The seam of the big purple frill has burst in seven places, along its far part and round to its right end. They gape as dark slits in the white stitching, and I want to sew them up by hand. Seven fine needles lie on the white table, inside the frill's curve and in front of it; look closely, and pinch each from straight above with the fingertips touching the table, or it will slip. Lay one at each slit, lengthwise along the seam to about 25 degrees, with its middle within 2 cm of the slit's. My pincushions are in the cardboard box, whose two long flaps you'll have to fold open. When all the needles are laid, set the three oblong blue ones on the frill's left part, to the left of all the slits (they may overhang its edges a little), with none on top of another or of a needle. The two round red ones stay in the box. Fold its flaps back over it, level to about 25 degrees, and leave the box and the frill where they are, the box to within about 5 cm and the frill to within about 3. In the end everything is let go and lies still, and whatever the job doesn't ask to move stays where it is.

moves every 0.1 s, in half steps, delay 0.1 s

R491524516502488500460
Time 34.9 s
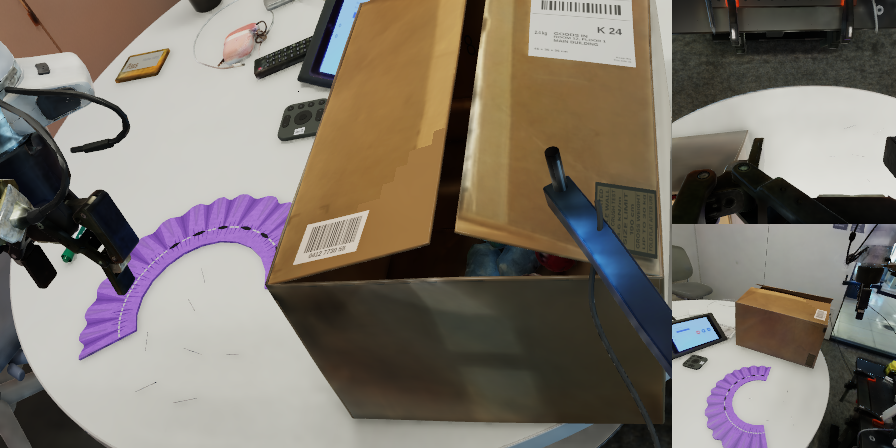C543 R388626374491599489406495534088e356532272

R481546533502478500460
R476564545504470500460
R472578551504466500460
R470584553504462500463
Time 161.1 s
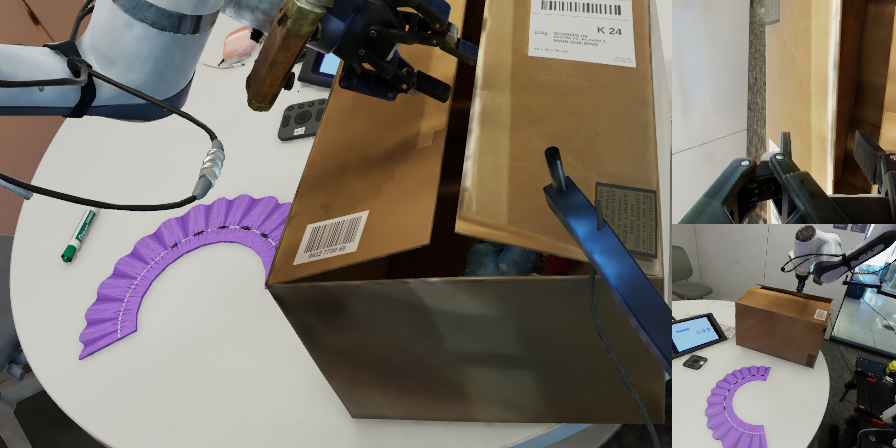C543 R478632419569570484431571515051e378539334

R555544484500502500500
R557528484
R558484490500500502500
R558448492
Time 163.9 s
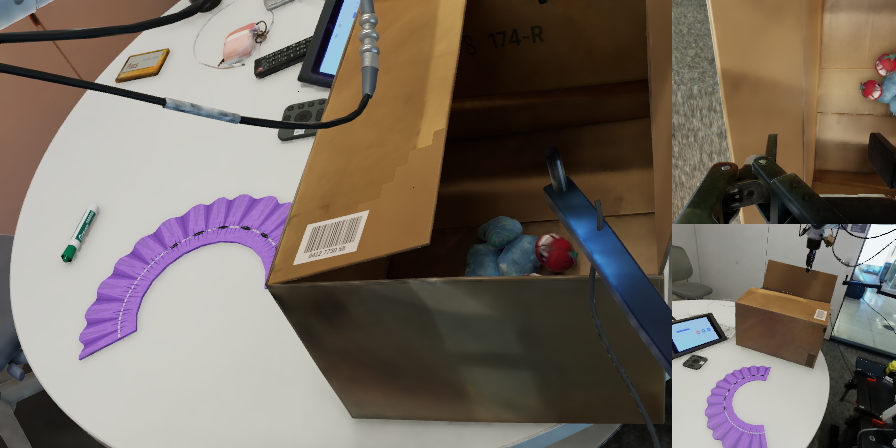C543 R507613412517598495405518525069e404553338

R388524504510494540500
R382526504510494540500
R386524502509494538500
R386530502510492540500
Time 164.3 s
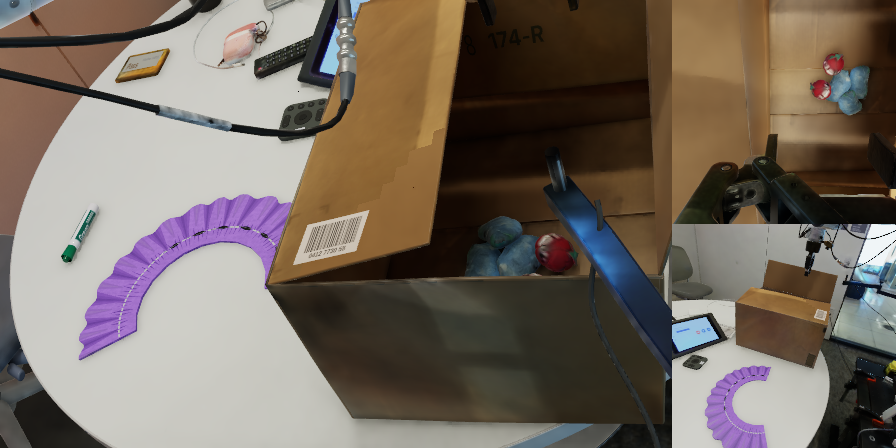C543 R493618415498600499403498526069e404552337

R386534502510492542500
R398532500511494538500
R410536497510494542500
R420536497512494542500
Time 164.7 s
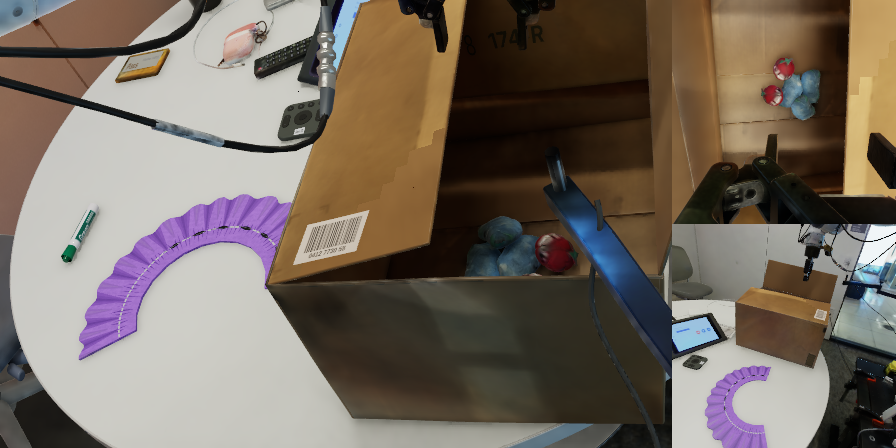C543 R481624416480598503405480525069e404551336

R436528498513494537500
R450528500513494537500
R458528502513494537500
R462526505511494536500
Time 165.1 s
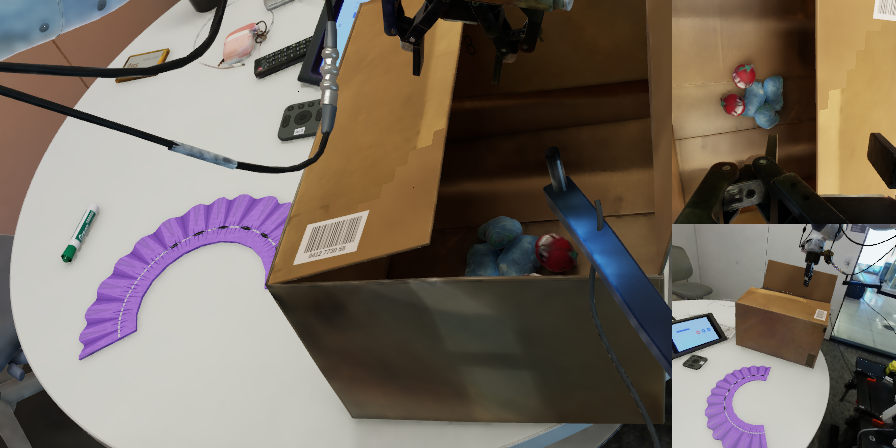C543 R475628415466594507409466524069e406552335

R474516507509494526500
R480512509509494522500
R482508511509494522500
R480506511509494522500
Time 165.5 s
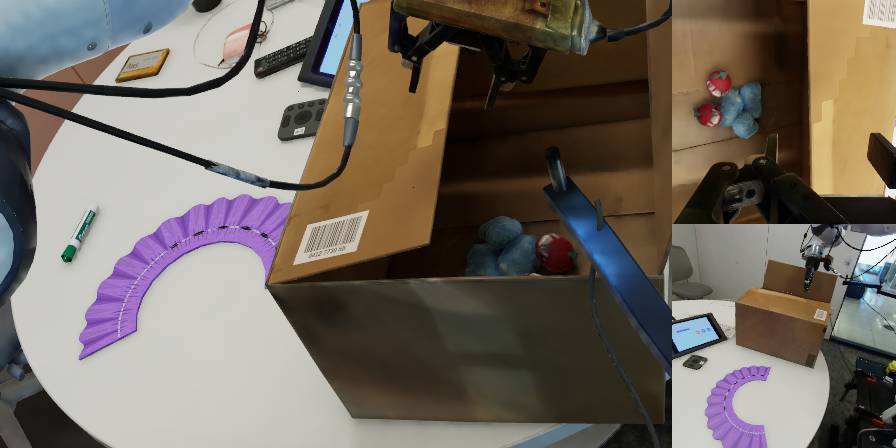C543 R472633415454588509415453524069e411556335

R482508511509494522500
R484510511511494522500
R484508511509494520500
R486502509509494516500
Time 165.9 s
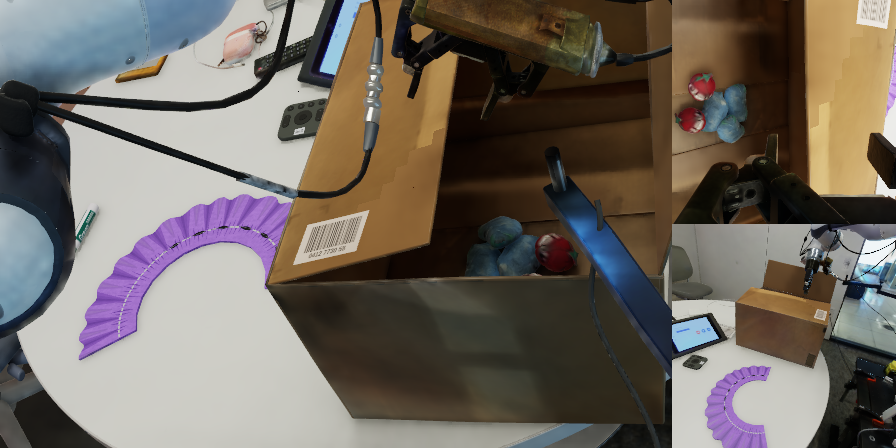C543 R471635415447584511419446523069e414560336

R488496510508494510500
R488492510508494508500
R486488509506494506500
R486488509506494506500
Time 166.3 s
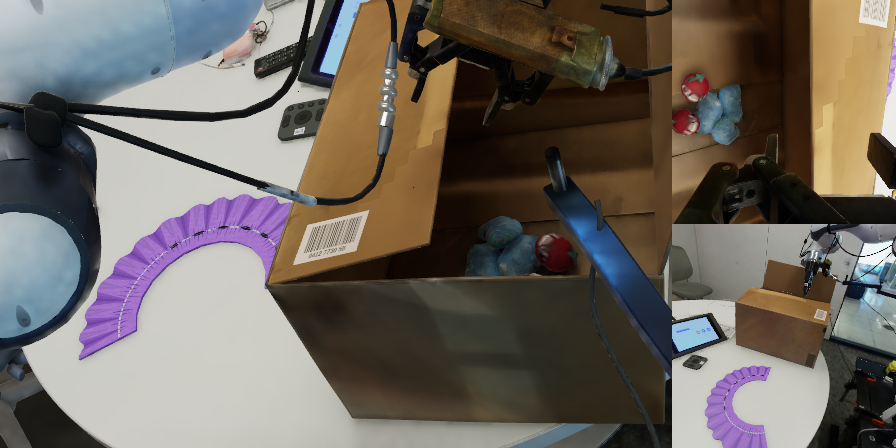C543 R471636415444582512421443522069e416562336

R490492508504496504500
R494498504
R496502502
hold
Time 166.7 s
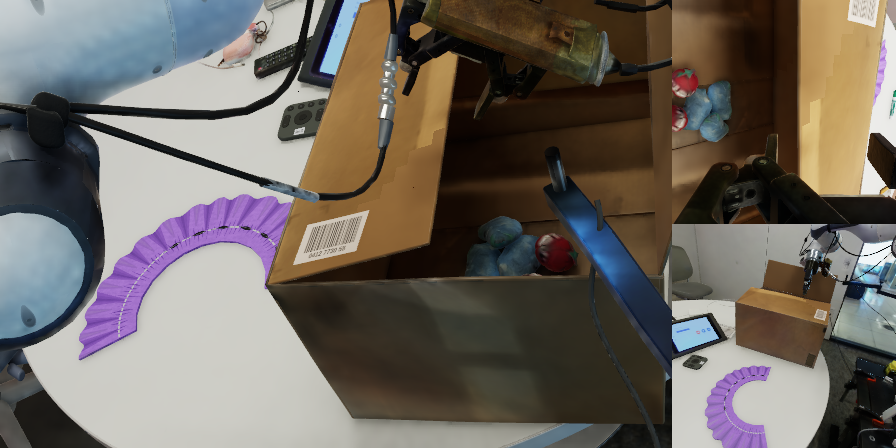C543 R470635416442581513422441519069e416562336

hold
hold
hold
hold
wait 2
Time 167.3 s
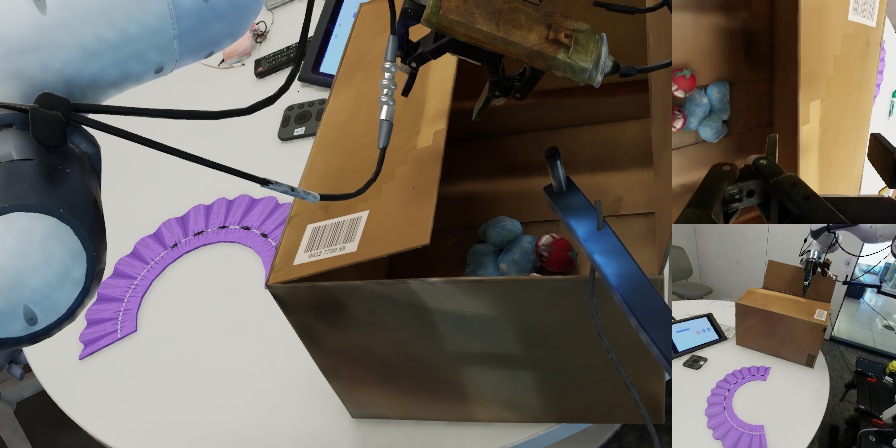C543 R469635417442581512421441519069e416562336

R486518501
R472536505
R458554508
R452566510
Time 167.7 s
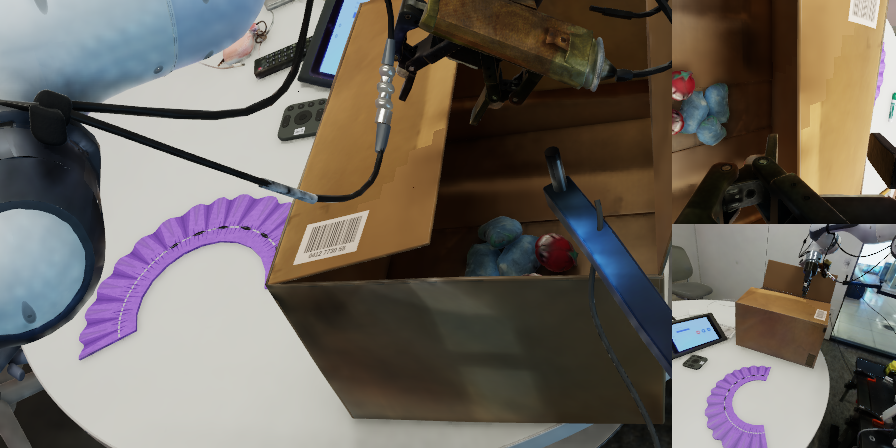C543 R468637417442580511422441519069e415562337

R446538510
R442502506
R438444506504502496500
R436400508504504494500
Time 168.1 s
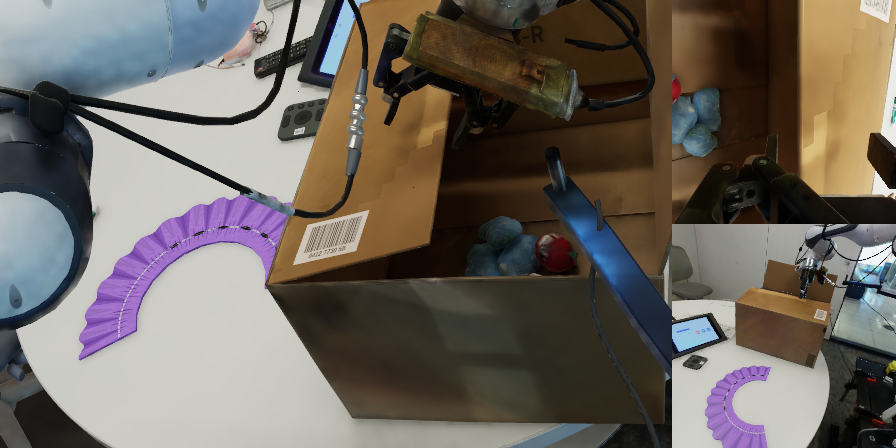C543 R460643420440580510422440518069e411559338

R420376511501504486500
R399368514497506480500
R371382517491506472500
R355400515489504462500
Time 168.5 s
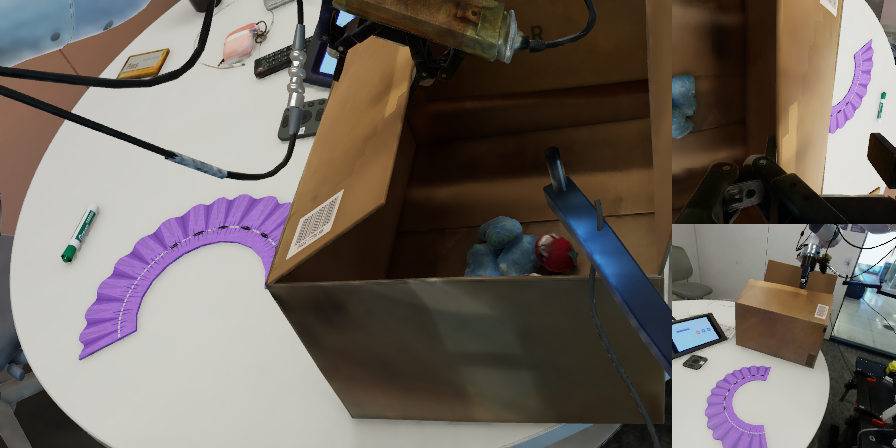C543 R450624424446583511418445517069e402549334

R361436513490504460500
R374462507489506462500
R388482500491506466500
R422498493493506474500
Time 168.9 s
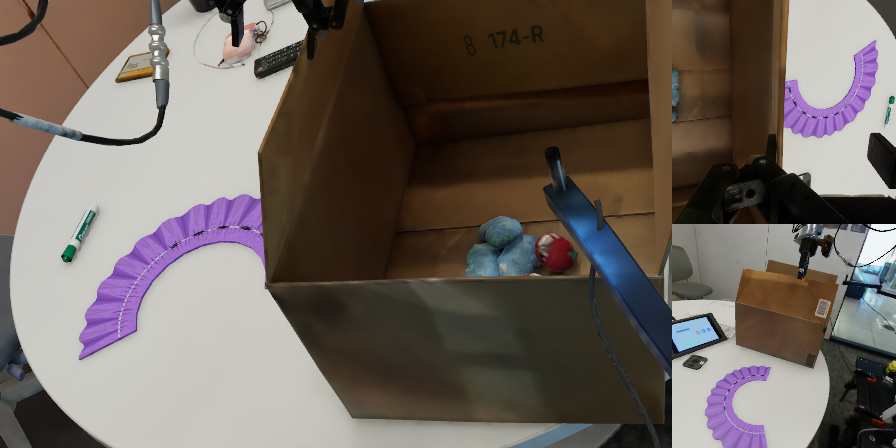C543 R431613429461592507410460519069e388539328

R426510493493506474500
R426516497493506470500
R414520503493506468500
R424516503495504472500
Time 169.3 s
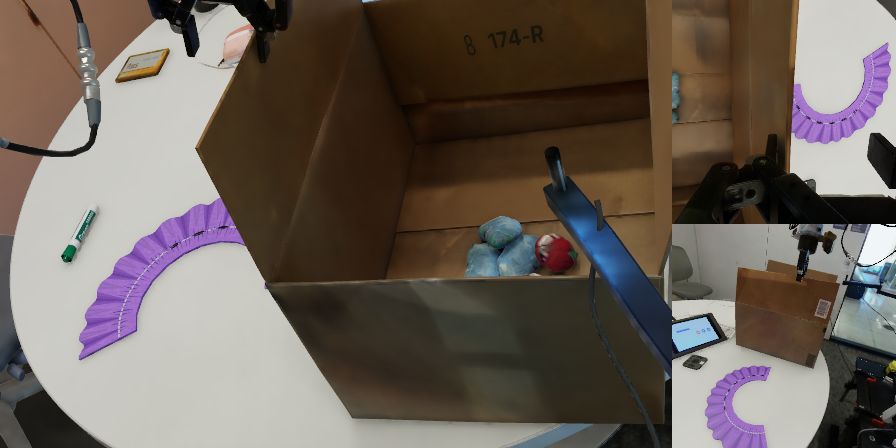C543 R420613430471596504407471520069e380535324

R422522503497504470500
R424528503497504470500
R420536505497506466500
R432530501497504472500
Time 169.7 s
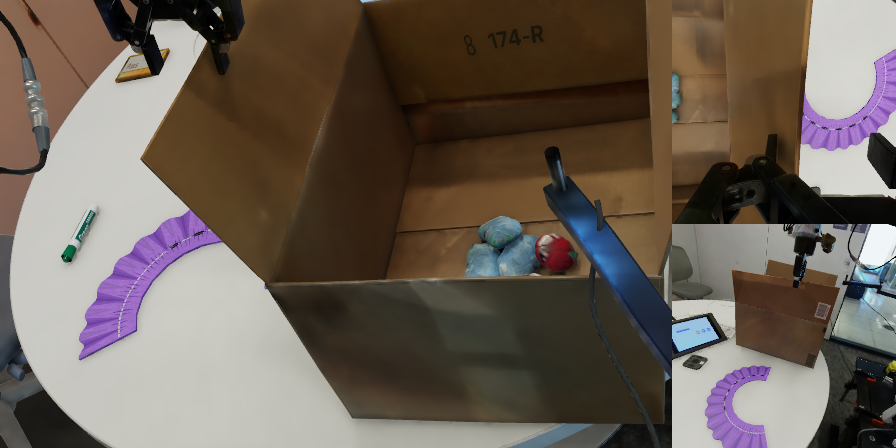C543 R408616433482598501404483521069e375534322

R434540502499504474500
R438548502499504474500
R436558504499504474500
R446550502501504476500
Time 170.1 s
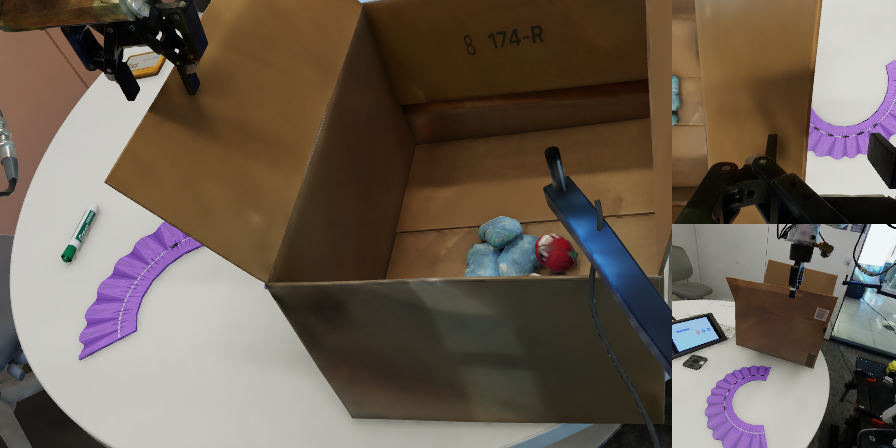C543 R399621434491600498403491522069e372533322

R446556504503502482500
R450562506504502488500
R448572508504502490500
R460564506504502492500
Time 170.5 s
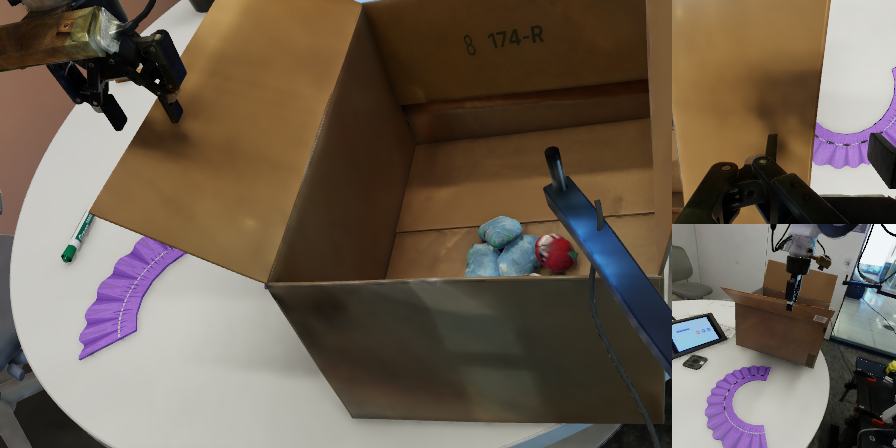C543 R391629435496600497402497522069e370533322

R464572507504502492500
R468580507504502492500
R474570507504502492500
R510514504504502492500
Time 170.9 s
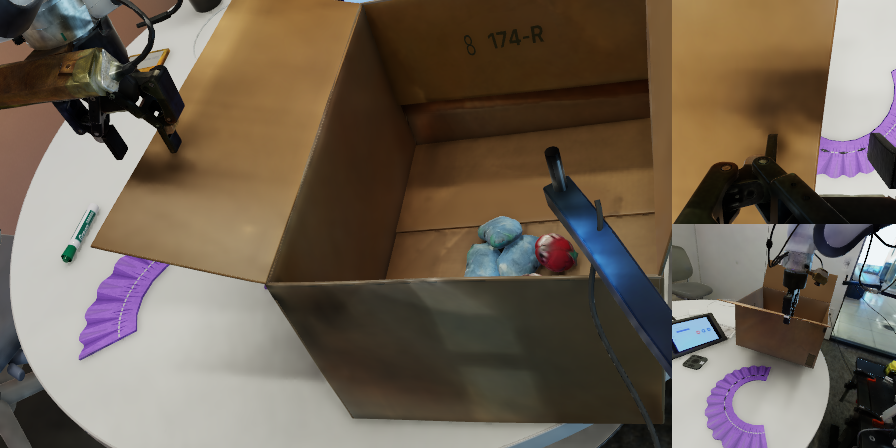C543 R385641435497600497403497522069e370534325

R544454502504502492500
R572426501504502492500
R588418493504500494500
R589426485502496494500
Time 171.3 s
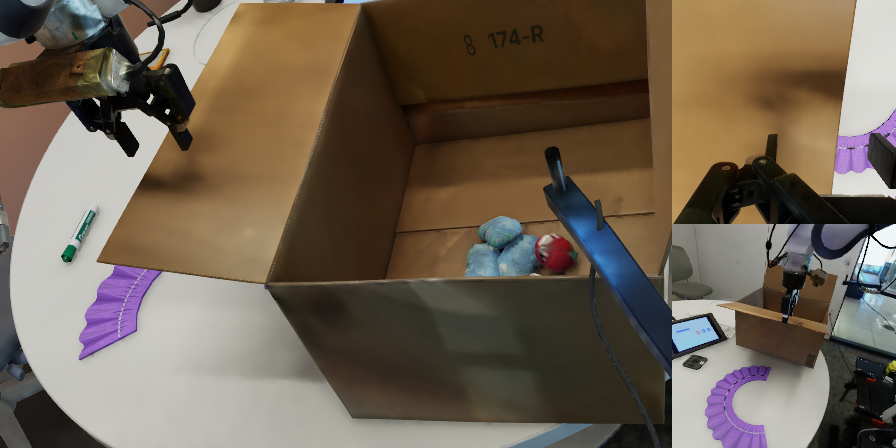C543 R392636436498600499403498525069e371534325

R591452483500496496500
R589472481498496496500
R589486483
R591496485498494498500
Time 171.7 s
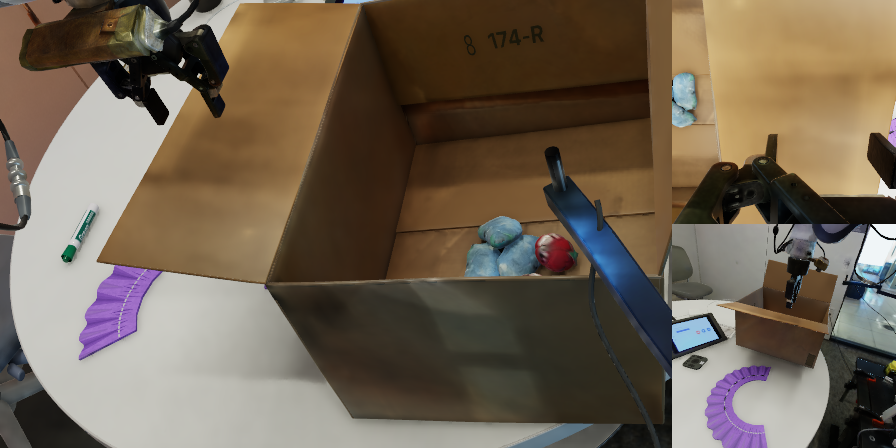C543 R407630434499600500403499525069e373534323

R592500489498494498500
R594504492
R594506494
R594506494
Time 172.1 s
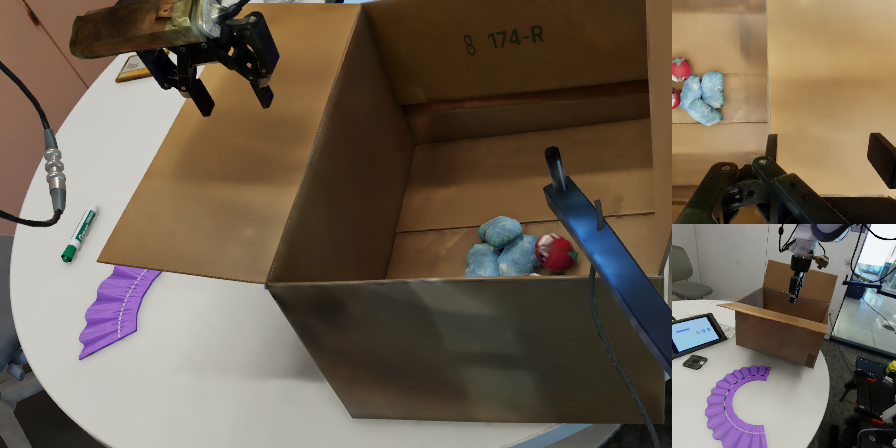C543 R420630432499600500403499525069e376534324

R592506493
R592506495
R592506495
R592506495
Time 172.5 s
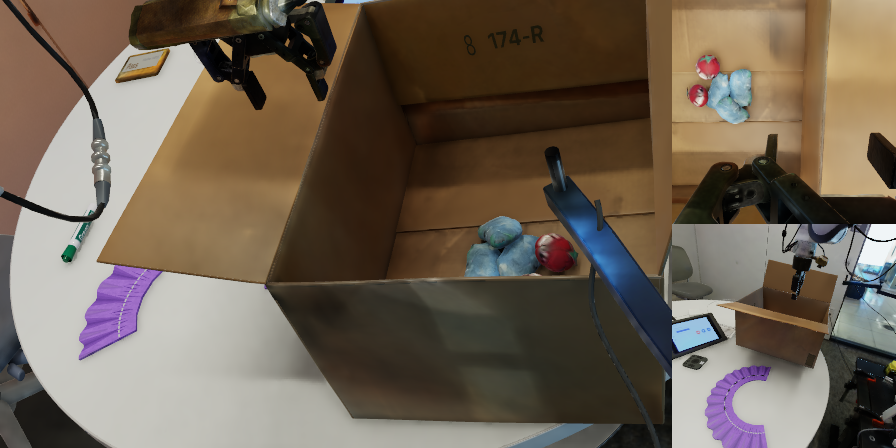C543 R436632429499600499403500524069e381537327

R594506498
R594504498
R588504499
R564504502
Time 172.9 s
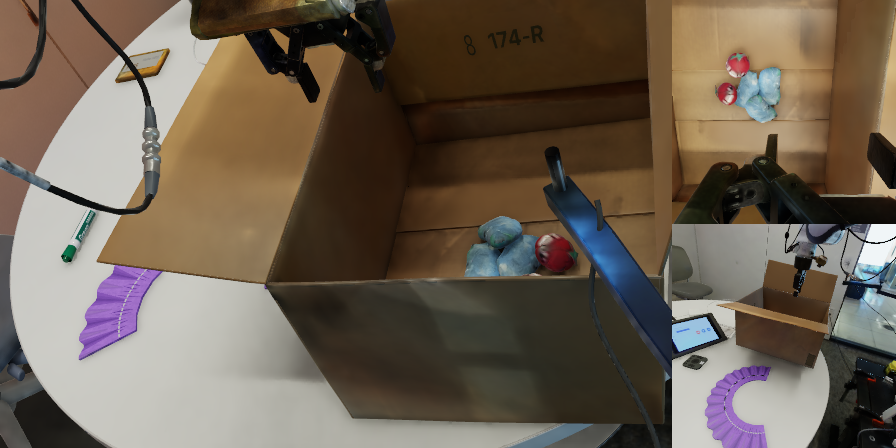C543 R451633427500600499403500524069e385539330

R552504506
R542502508
R538500507
R534500505
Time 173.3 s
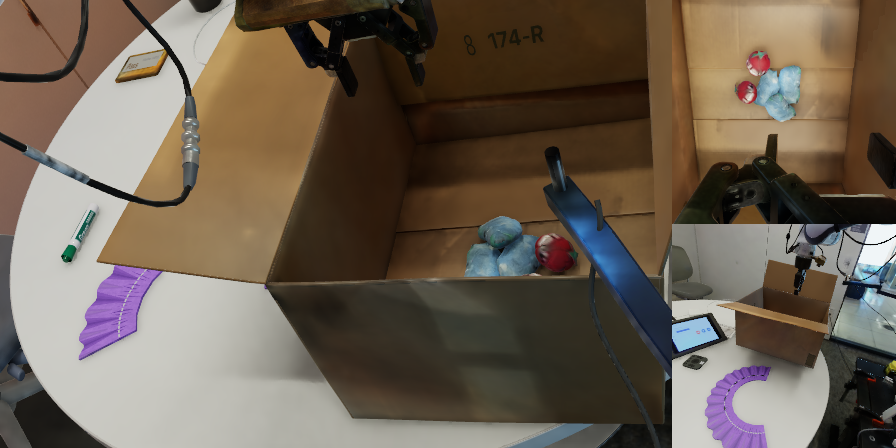C543 R458633426500600498403501524069e389541332

R530500505
R524500505
R520500505
R516500505
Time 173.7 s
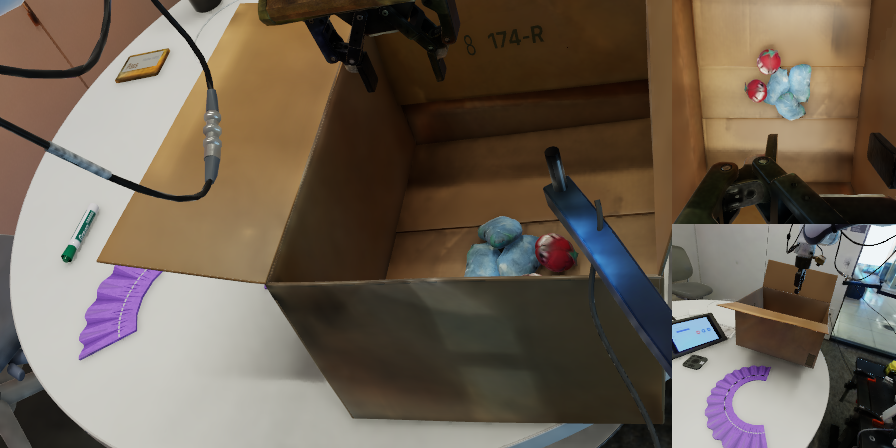C543 R464633426500600498403501524069e391543333

R516500505
R516500505
R510500506
R506500506
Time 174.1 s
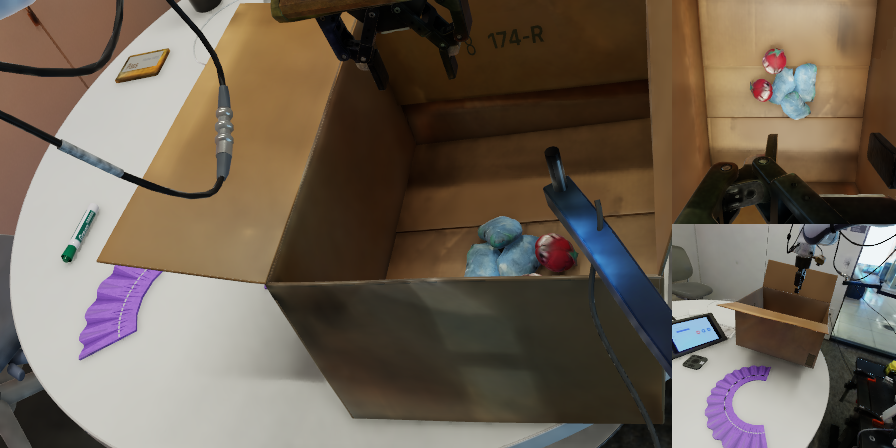C543 R466634426500600498403501524069e392544334

R500500506
R498500506
R498500506
R498498506
R498500504
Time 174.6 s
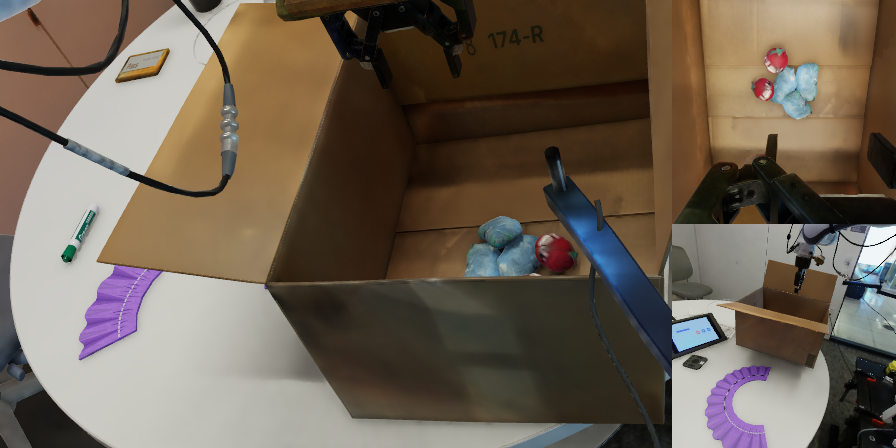C543 R467634426500600498403500523069e393544335

R498500504
hold
hold
hold
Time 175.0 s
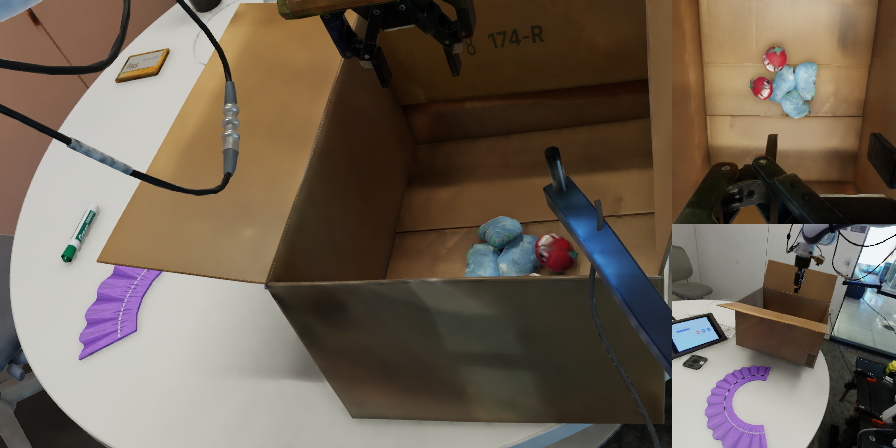C543 R467634426500600499403500522069e393545335

hold
hold
hold
R500528508504492500505
R501556518508484500505
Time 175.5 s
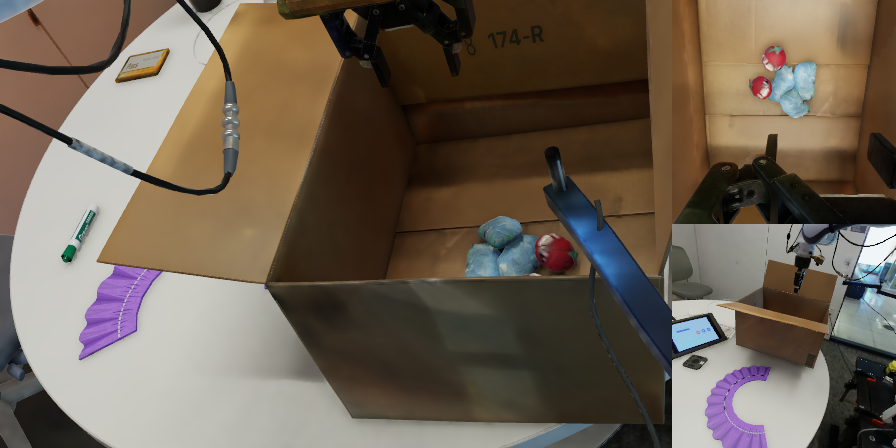C543 R466634427499600499402499522070e394545335

R503582528512478498500
R505576526512482498500
R505582526514480499500
R505582528516478497500
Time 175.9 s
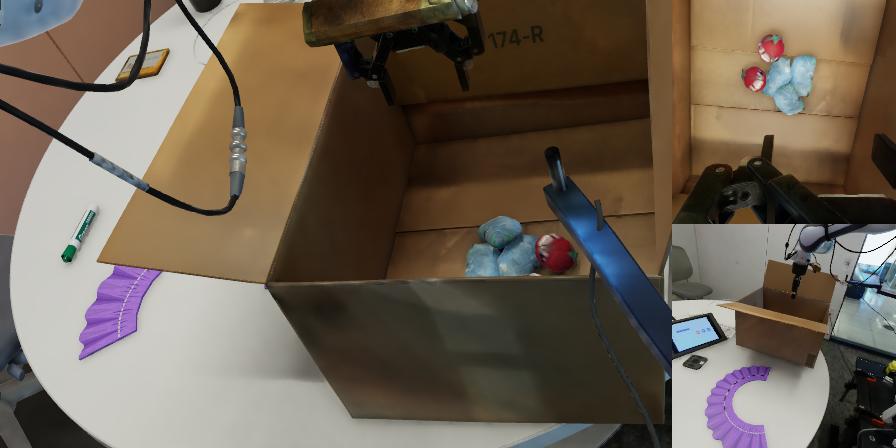C543 R466645430497600502401497512074e396548337

R505588532518474497500
R503570524514480497500
R503574524514480497500
R505576528514478497500
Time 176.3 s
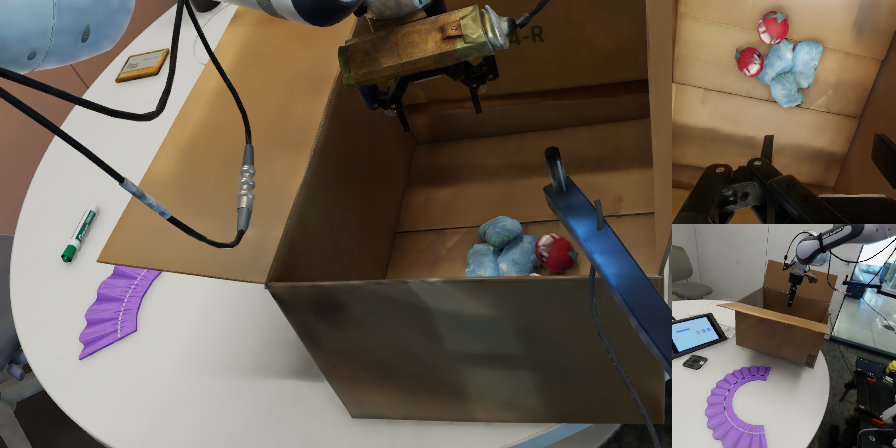C543 R467656434496600508400496500074e399551340

R505584532516476497500
R503570524514480497500
R505574526514480497500
R505578528516478497500
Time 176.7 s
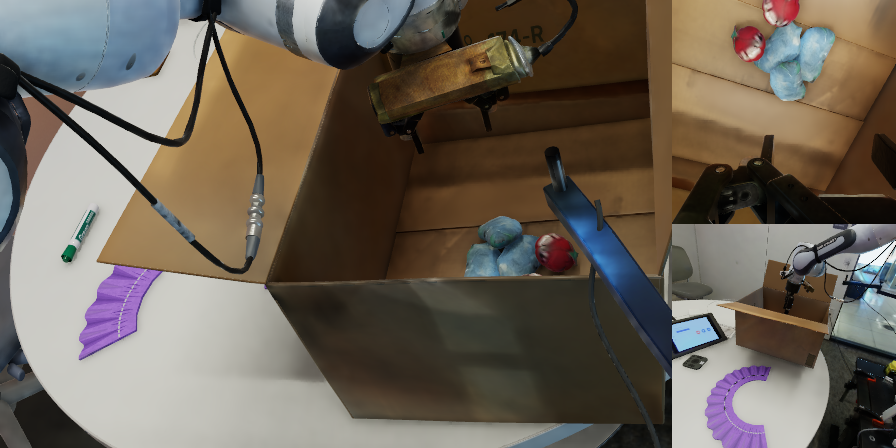C543 R467668438494599513401496488074e403556342

R505584532518474497500
R505570526514480497500
R507574524514482497500
R507578526514482497500
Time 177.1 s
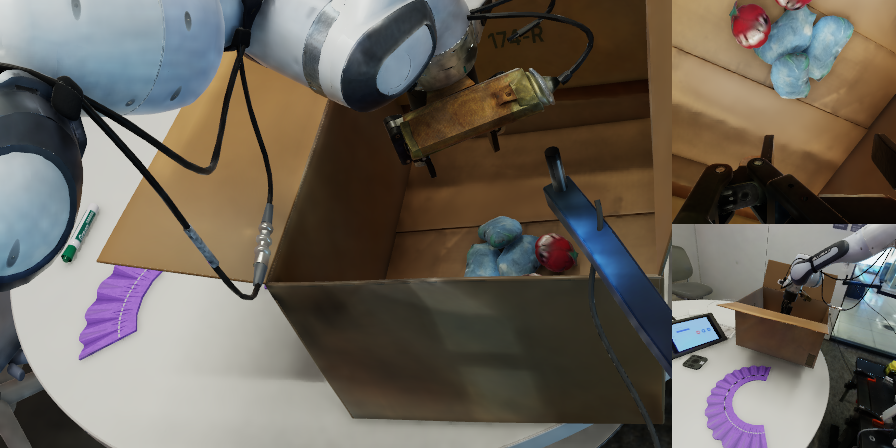C543 R467679441492598518403496477074e408562345

R507582530514480497500
R507570526512484496500
R509566522508490496500
R509556518506496496500
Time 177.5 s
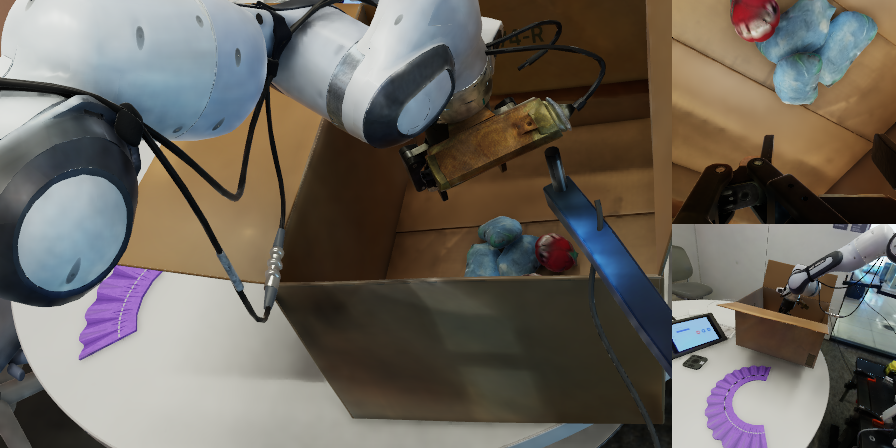C543 R467690443490597521405497469074e412568346

R507548516506498494500
R507542514506500494500
R506536512504500494500
R506530512504500494500
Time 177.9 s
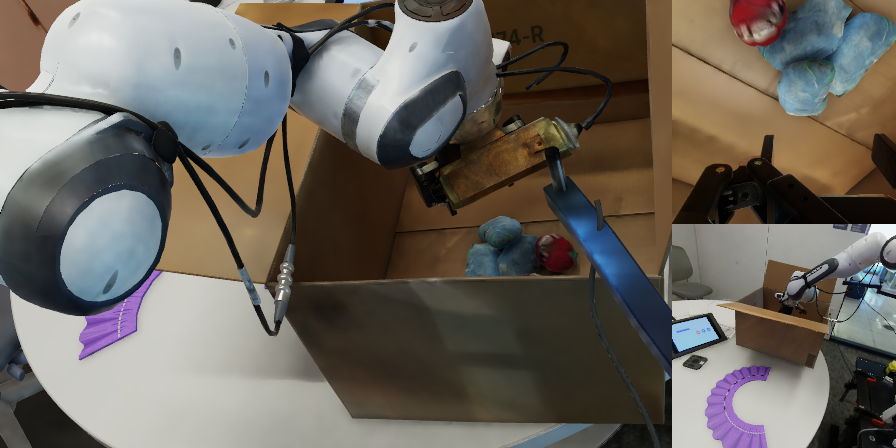C543 R467697443489597522405497468074e414572348

R506524510504500494500
R506522510504500494500
R504522510504500494500
R504522510504500494500
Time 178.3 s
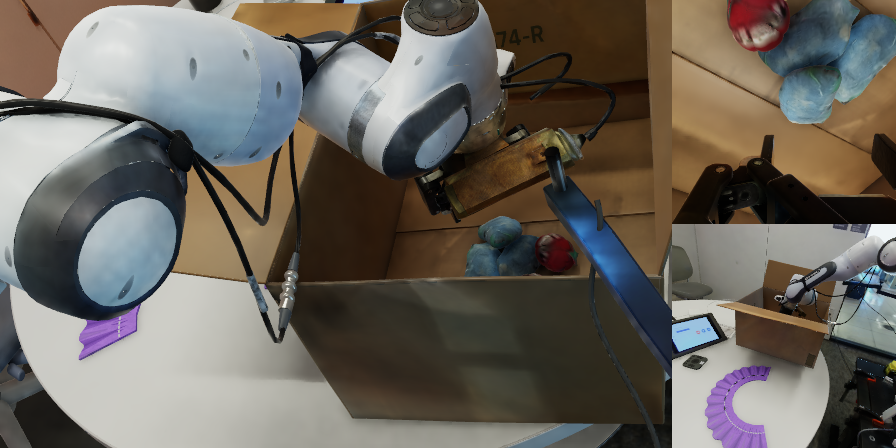C543 R467700444490597522405497469074e415575349

R504518510504498494500
R504512508504498494500
R504508508
R504504508
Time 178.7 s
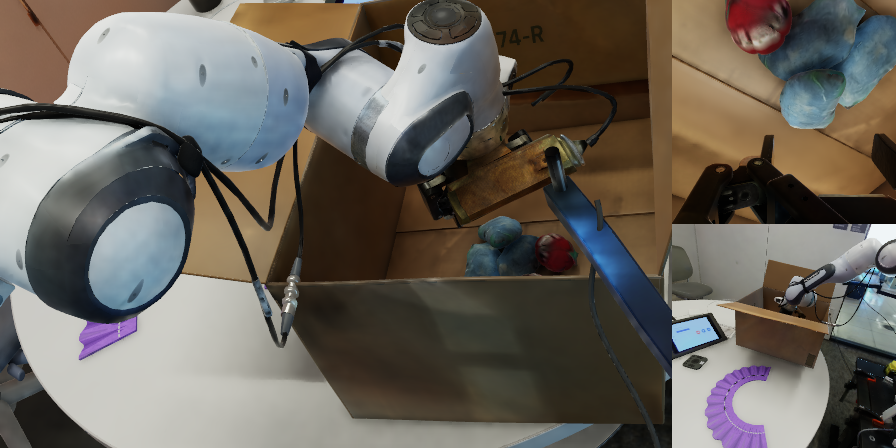C543 R467702444490597522405497468074e415576349

R504502508
R504502506
R502504504
R498504502
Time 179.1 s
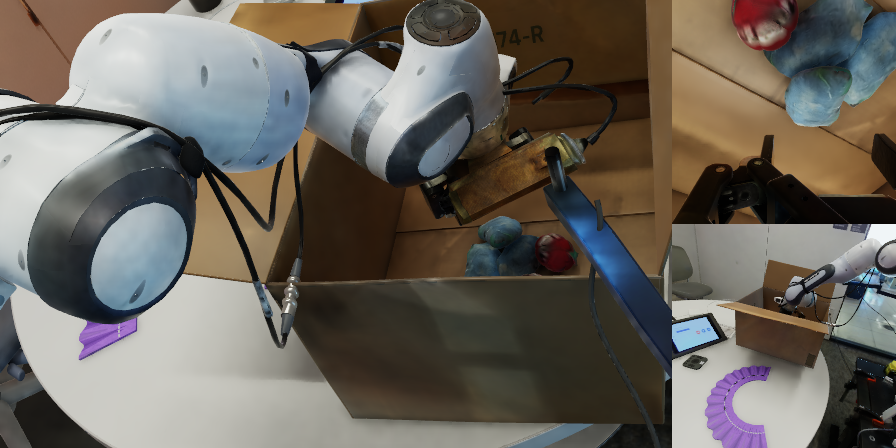C543 R468702445491597524405499468074e415576350

R496504498
R496502498
R496500496
R498498494
